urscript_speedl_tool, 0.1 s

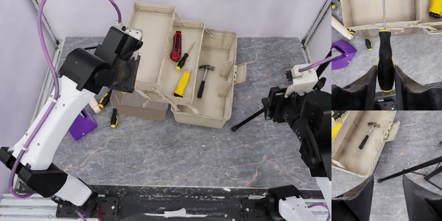R 281 656 411, -15 34 93, 99 0 16, 46. L -129 635 457, 10 77 63, 97 8 -25, 24. Camera 962, -2 87 50, 100 3 0

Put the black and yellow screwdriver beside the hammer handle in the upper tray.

speedl(in_tool([0.000, 0.000, 0.000, 0.00, 0.00, 0.00]), a=5) # right
rq_move(124) # right
speedl(in_tool([0.107, -0.021, 0.087, -0.08, 0.08, -0.04]), a=5) # left
rq_move(255) # left
